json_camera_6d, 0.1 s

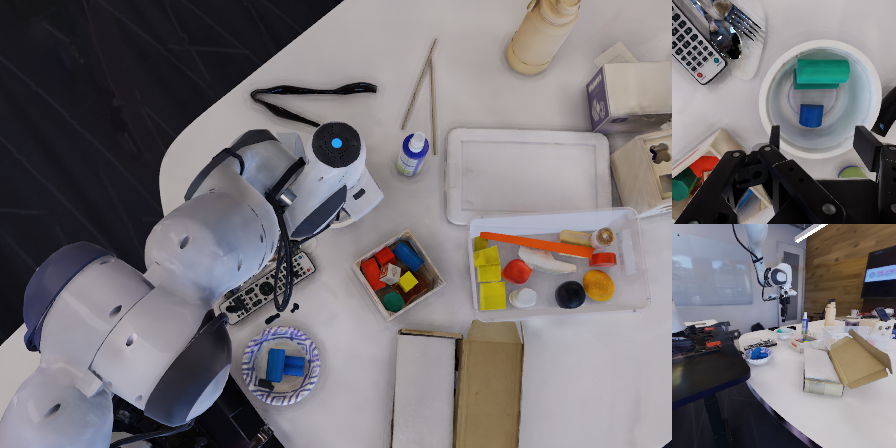R -5 -62 1320, -3 14 99, 8 -99 15, 67. Camera 1428, 0 -19 -98
{"arm": {"position": [-0.005, -0.062, 1.320], "rotation": [-0.996, -0.084, -0.015, 0.081, -0.986, 0.146], "gripper": 0.067}}

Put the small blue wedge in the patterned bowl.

{"arm": {"position": [0.012, -0.076, 1.364], "rotation": [-0.995, -0.094, 0.017, 0.096, -0.978, 0.186], "gripper": 0.068}}
